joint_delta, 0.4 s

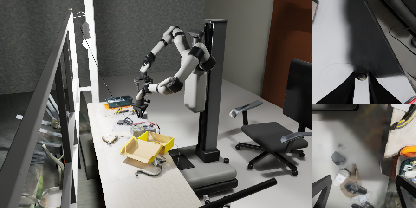R joints -62 105 -83 -131 -5 15 -54, 242 -350 139, -1 2 -100, 100 -1 -1, 89. L joints -46 10 -81 -93 -38 28 -75, 352 -113 11, 0 0 -100, -62 78 0, 18. Camera 939 1749 816, -33 -88 -34, -93 36 0

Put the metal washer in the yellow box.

L493507504486505500493488
